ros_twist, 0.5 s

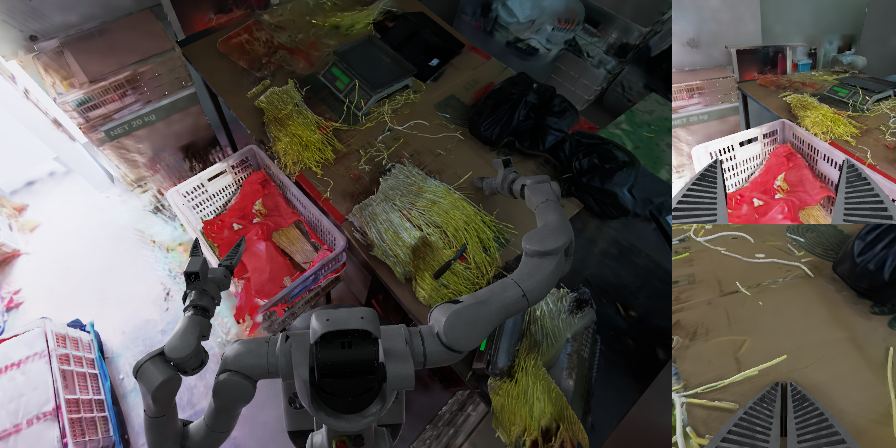R 656 -579 17, 63 13 -77, 21 -98 0, 3. L 332 326 284, 93 -2 -37, -2 -100 1, 119. Camera -95 23 1179, 46 -2 -89, -6 -100 -1

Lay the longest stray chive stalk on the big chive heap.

right_twist: {linear: {x: -0.008, y: 0.000, z: 0.080}, angular: {x: 0.00, y: 0.00, z: 0.00}}
right_gripper: {position: 0.001}
left_twist: {linear: {x: 0.000, y: 0.000, z: 0.000}, angular: {x: 0.00, y: 0.00, z: 0.00}}
left_gripper: {position: 0.119}
